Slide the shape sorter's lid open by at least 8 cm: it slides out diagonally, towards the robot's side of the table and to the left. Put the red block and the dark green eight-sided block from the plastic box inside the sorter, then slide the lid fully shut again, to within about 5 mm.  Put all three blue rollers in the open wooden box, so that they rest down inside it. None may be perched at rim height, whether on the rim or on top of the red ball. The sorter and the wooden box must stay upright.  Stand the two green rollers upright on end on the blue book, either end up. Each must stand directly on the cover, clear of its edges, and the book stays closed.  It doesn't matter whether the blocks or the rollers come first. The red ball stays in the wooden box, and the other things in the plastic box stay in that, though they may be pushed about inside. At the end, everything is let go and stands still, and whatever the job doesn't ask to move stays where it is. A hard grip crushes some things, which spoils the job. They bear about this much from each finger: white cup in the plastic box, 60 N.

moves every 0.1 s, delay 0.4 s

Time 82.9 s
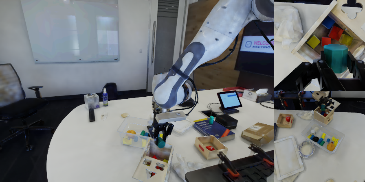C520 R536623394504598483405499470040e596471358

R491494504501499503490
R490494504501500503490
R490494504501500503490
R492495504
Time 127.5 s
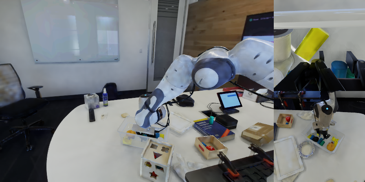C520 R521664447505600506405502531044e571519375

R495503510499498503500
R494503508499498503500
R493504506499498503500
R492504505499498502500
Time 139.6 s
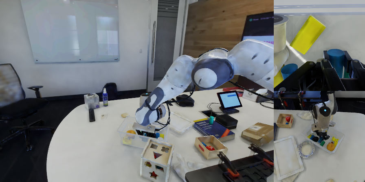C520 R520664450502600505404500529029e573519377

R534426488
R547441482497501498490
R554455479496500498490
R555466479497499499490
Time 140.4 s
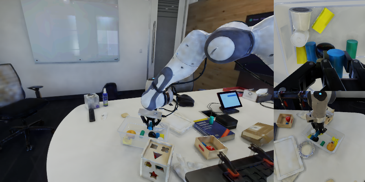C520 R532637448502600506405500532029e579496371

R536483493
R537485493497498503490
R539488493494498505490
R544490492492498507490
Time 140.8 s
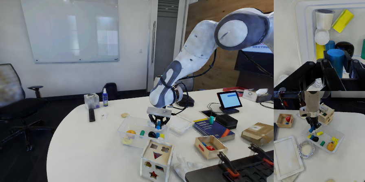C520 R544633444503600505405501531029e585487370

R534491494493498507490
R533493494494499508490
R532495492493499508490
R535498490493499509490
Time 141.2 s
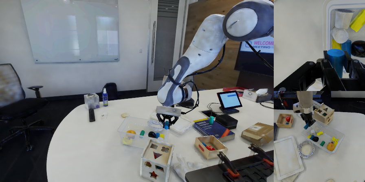C520 R557632441503600501405502531029e591481370

R528498494494499508490
R530498495494499508490
R531498495494499508490
R535499493492499509490
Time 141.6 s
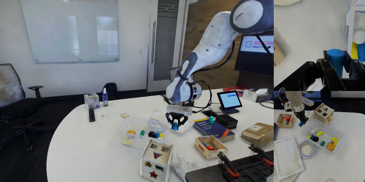C520 R569632438498600494405500531029e599477374

R527498494493499508490
R529497495493499508490
R529497494493499508490
R533498493492499509490
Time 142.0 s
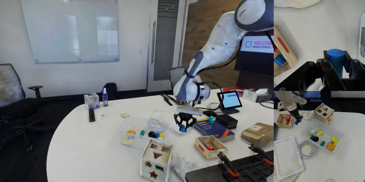C520 R581633435494599488405498531029e606476377

R526497495493500508490
R528497496493500509490
R529498496493500509490
R533499495492500510490
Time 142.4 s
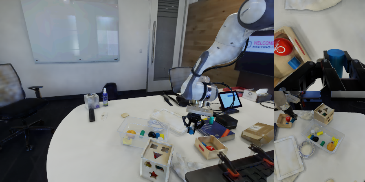C520 R593635432490598481405496531029e612475380

R526498498494500509490
R529499499494500509490
R531500499494500509490
R535502499493500509490
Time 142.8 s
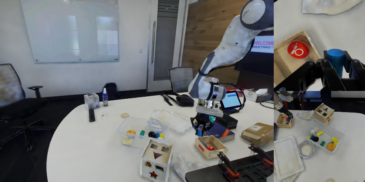C520 R604636429485595473405494531029e618475383

R531502501494500508490
R529504503495500507490
R524505505496500506490
R521505507496499505490
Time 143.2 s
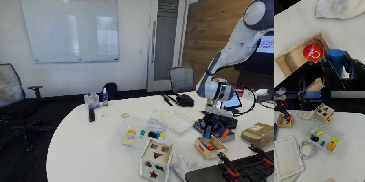C520 R614636426480592466406491532029e624475385

R519505509496499505490
R517504511497499505490
R515504513498499504490
R513504513498499504490
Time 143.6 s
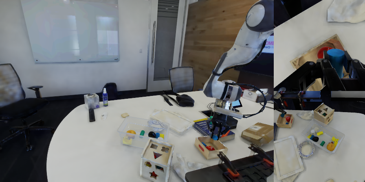C520 R623636422476589462407489534029e628476387

R512504513498498504490
R511504512498498504490
R512504512498499503490
R510503513499499503490
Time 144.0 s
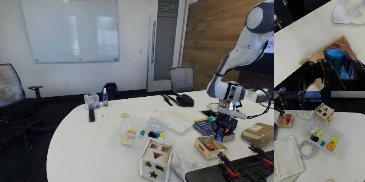C520 R627637421474588460407488534029e630477389

R508503513499499503490
R505502514500499503490
R504502514500499503490
R504502514
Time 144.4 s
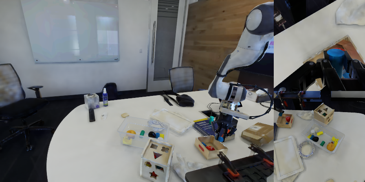C520 R629637421473587458407488534029e631478389

R504502514
R504502513
R503502510
R501502506
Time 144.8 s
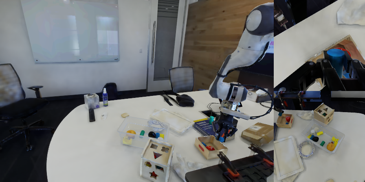C520 R630637421473586458407487534029e631478390

R499501502
R497500500
R497499499
R497498499
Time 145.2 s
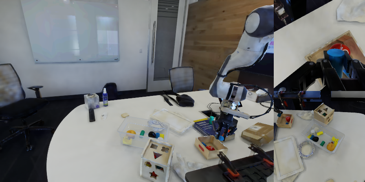C520 R631638424471586457407486534029e632480392

R497498499
R497498499
R497498499
R498498499
R498498499
R499498499
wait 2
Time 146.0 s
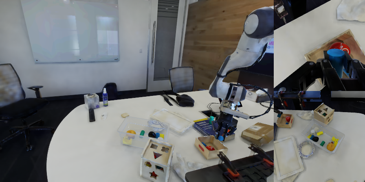C520 R631638424471586457407485533029e632480392

hold
hold
hold
hold
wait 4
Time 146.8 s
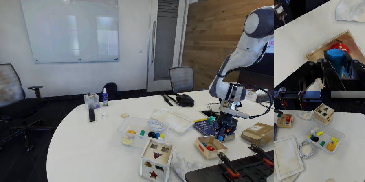C520 R630638424471586457407485534029e632480392

R501510502
R500518503
R500527503
R501533503
R501532503
R501530505
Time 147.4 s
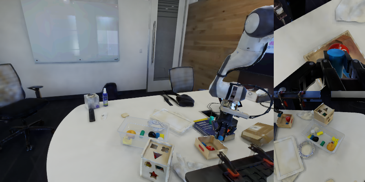C520 R630638424471586458407485534029e632480392

R501527507
R500524508
R500522507
R500521507
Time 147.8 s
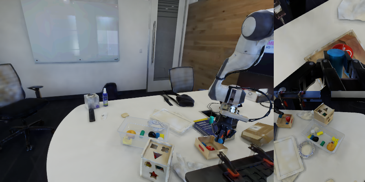C520 R630643423472586457407486535029e631483394

R501521507
R501521507
R501520506
R500517506
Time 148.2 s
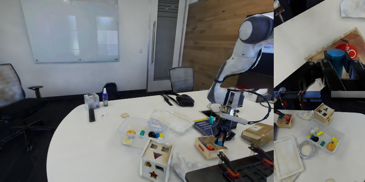C520 R630647422472586457407487534029e631486397

R500515507
R500512507
R500511507
R500511507
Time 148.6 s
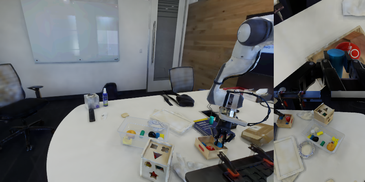C520 R631650422472586457407487534029e631488398

R500511507
R500510506
R500508504
R500505502
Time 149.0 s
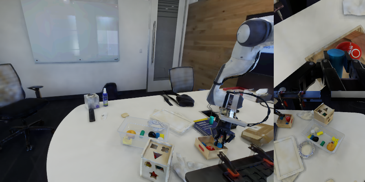C520 R631650423472586457407486534029e631489399

hold
hold
R499498499
R500497499
